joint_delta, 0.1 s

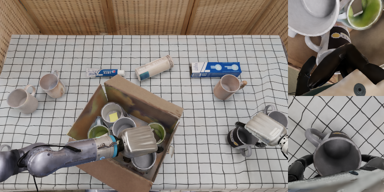R joints 5 -81 71 -55 -28 -51 -114, 371 -398 112, -7 7 -100, 74 67 -1, 78, tips -4 81 133, -11 146 143, -22 76 95, -35 84 77, -53 81 72. L joints -56 -73 -34 -108 42 1 61, 285 -12 189, -30 -10 -95, 30 -96 0, 85, tips -2 73 135, 10 148 139, 20 79 90, 36 82 80, 49 81 62. Camera 220 -11 864, 37 0 -93, 2 -100 1

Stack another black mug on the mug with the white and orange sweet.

R472586504341504543571455i500500500 L494517498489493497493507t500501500i500499500m500500500
